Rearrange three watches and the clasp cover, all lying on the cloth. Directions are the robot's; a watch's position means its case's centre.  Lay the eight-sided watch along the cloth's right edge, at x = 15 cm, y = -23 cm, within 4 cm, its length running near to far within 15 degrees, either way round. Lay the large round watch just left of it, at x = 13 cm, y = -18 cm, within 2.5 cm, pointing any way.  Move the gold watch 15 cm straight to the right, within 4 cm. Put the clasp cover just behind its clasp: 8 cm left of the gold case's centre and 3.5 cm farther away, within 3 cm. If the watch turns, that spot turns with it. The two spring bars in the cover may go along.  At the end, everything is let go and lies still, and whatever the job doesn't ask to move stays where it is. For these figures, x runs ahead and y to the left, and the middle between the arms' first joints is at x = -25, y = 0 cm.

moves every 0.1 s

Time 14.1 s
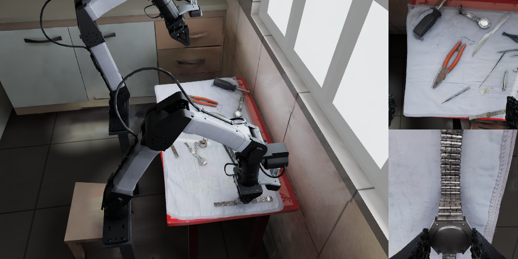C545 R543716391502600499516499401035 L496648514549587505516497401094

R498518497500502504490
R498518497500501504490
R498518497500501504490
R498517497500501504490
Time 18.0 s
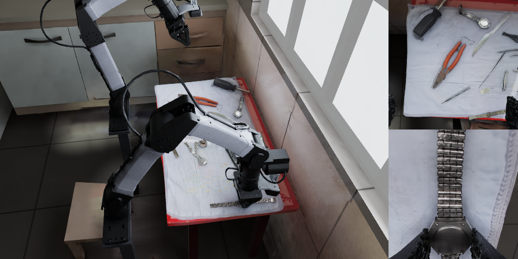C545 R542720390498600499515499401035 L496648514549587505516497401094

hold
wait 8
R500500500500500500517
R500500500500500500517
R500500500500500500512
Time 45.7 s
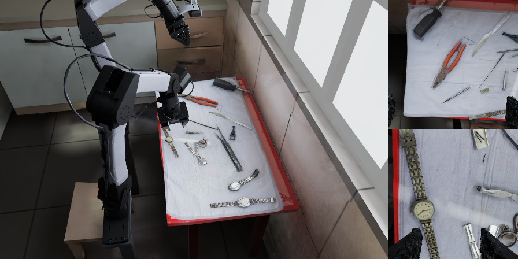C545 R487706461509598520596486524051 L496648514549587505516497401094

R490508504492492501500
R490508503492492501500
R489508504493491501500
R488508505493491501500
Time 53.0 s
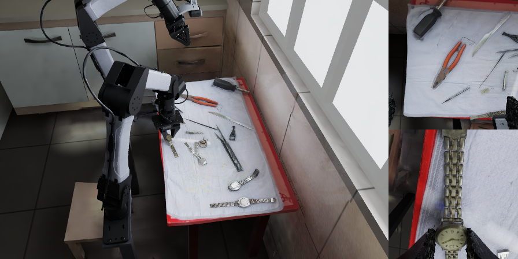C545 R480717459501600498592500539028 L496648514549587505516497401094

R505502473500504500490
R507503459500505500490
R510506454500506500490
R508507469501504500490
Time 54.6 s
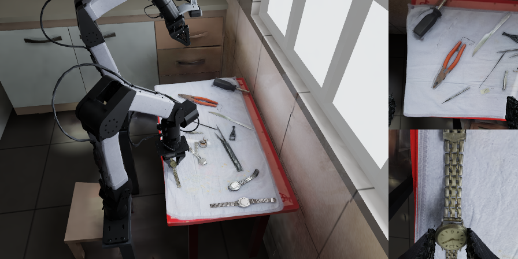C545 R486716425501600498595500530028 L496648514549587505516497401094

R501508491
R501511493
R500513493
R500513494
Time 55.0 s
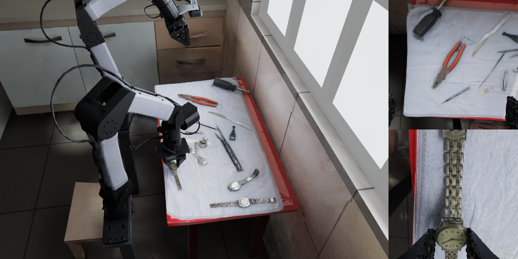C545 R486717424501600498595500531028 L496648514549587505516497401094

R500513495
R500512497
R500511498
R500510497
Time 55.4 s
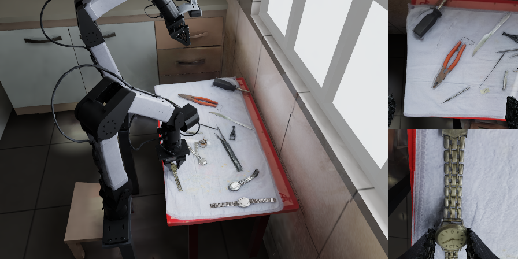C545 R486718423501600498595500531028 L496648514549587505516497401094

R500510497
R500510497
R499510497
R499508498
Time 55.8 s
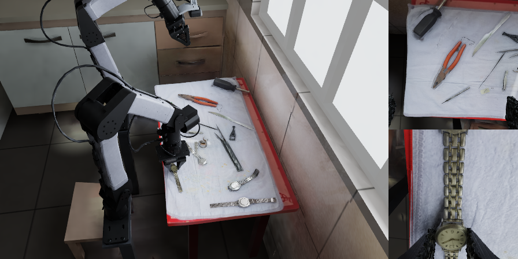C545 R487719423501600499595499531028 L496648514549587505516497401094

R499506499
R500505499
R499504498
R499503498
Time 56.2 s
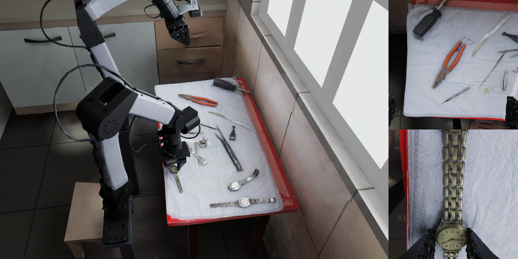C545 R487720423501600499595499530028 L496648514549587505516497401094

R499501499
hold
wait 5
R499500499499501500515 L500500500500500500460
R499500499499501500515 L500500500500500500460
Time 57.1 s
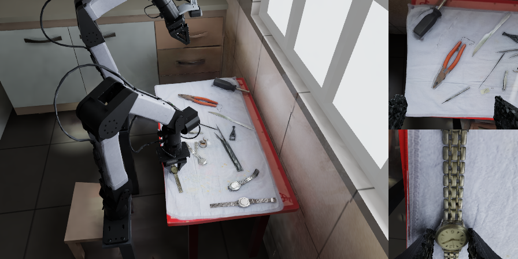C545 R487721422501600498595499530036 L496648514549587505516497401065

R499500499500501500511 L500500500500500500461
L500500500500500500481
L500500500500500500491
hold
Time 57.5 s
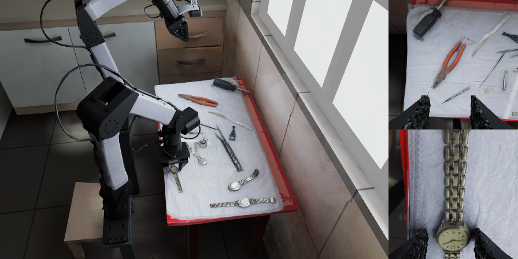C545 R487721422501600498595500530041 L496648514549587505516497401037

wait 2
R501487499 L500510495500505502500
R503474497501502500500 L500521489501511504500
R511464491503506500500 L500531484502516505500
R521456487505509500500 L501532480502520504500
R520461487505508500500 L503521483503519500500
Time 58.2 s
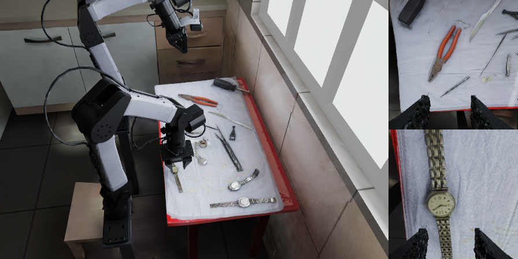C545 R492713418502600500598498521041 L494659511540592500505498400037

R519466485505507502500 L504518484503518499500
R518469484506507503500 L505518483503519499500
R522468482508508503500 L504522481503519500500
R525466483509509501500 L504523481503520500500
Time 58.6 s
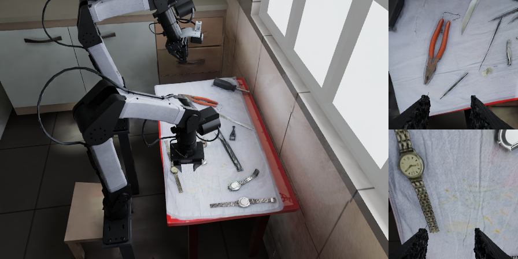C545 R500706411501600503600499507041 L494667506536593496489500401037

R524466483510508501500 L503524481503520500500
R524466484510508501500 L503523482503519499500
R524467484510508501500 L503523482503519499500
R524469485510508501500 L503523482503519499500
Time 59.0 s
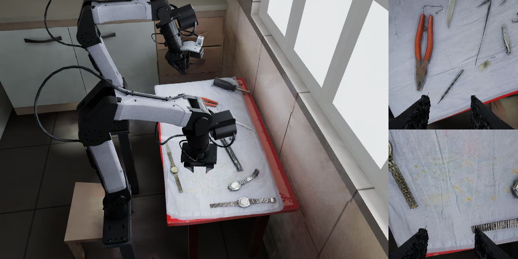C545 R509696402505599510600496492041 L494676501531595492472501404037

R524472485510508502500 L503523483504519499500
R524473485510509502500 L503525482504520500500
R525473485510509502500 L503528482505521500500
R521476489509507501500 L503525485505519500500
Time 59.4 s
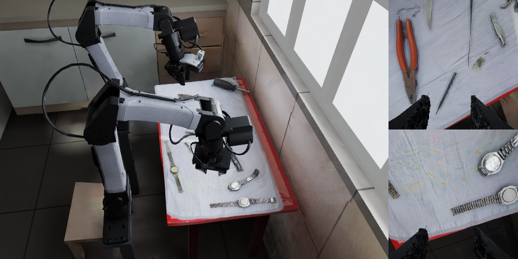C545 R518690395507599515598496480041 L493684496528595489456502410037

R516480493508505501500 L503530485506521501500
R511483497507503501500 L503535484507522501500
R506487501506501501500 L502530488506518502500
R504491503505500501500 L502531488507518502500
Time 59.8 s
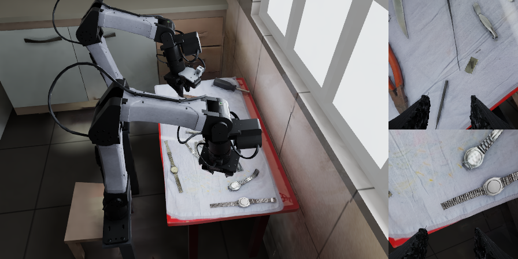C545 R522685391508598518596497472041 L493693491523597488439504421037

R501494505505498501500 L504529490507518500500
R502494505504498501500 L502530489507517501500
R503494505504498500500 L501528491507515501500
R503494505504498500500 L503523492506513500500
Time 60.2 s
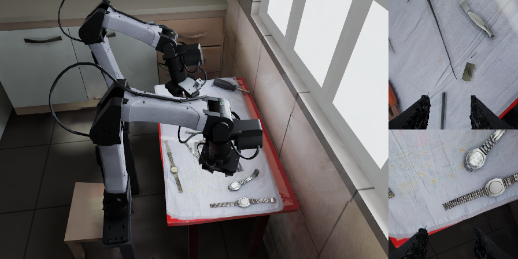C545 R522685392507598520596498473041 L493701487521597489427508432037

R502495504503498500500 L502520494505512500500
R501497503 L501519495505510501500
L500517496504509501500
L498515496504508501500
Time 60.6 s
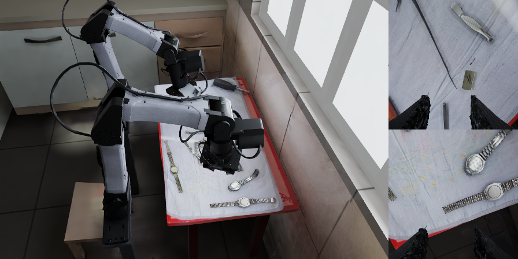C545 R523684393507597522597499474041 L494705485520597490422510439037

L497514497504507502500
L497514497504507502500
L497515497504507502500
L496514498503506502500
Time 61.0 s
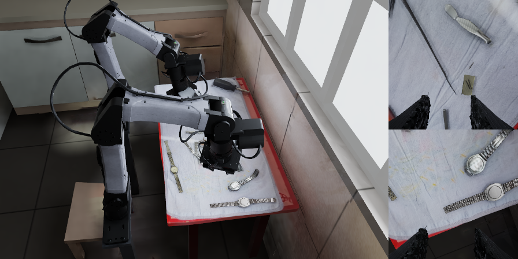C545 R523684393507597523597499474041 L495708484520598491418512444037

L496511499503504502500
L496508500503503502500
L496507500502503502500
L495508501502502503500
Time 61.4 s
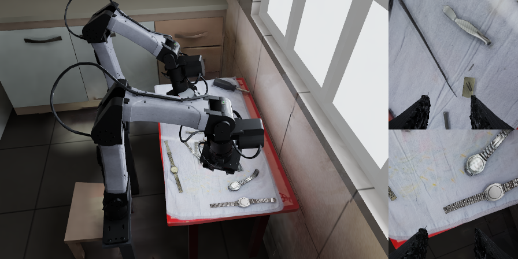C545 R523684393507597523597499474041 L495708483521597491417512445037

L495508501502502503500
L495507501502502503500
L497504500
L498501500
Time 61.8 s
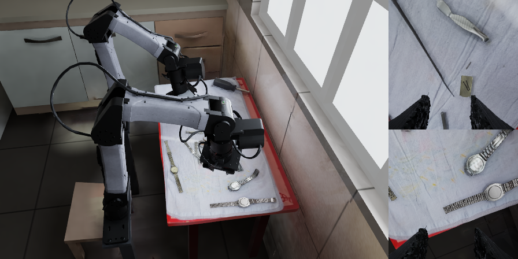C545 R523684393507597523597499474041 L494710484518598492416511447037

hold
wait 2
L497512498501501505494
L496521497503503508494
L495526496503504510500
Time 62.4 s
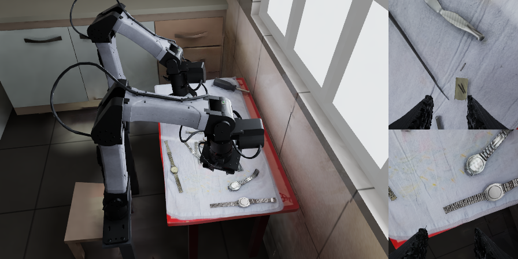C545 R523684393507597523597499474041 L492714483512599494414507449031

L498519497503503507500
L499513499502501505500
L499510501502500504500
L499509502502500503500
